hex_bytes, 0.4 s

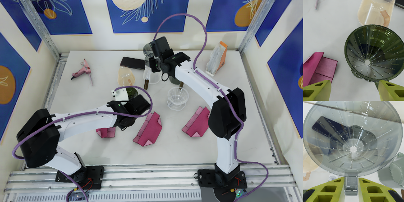R 23 640 599, -17 69 71, 97 -1 25, 13. L -136 732 425, -24 65 72, 94 -3 34, 52. Camera 851, -1 86 52, 100 1 0

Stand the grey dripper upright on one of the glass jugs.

7B080E8778027F0805FFF72496676A89876B771739
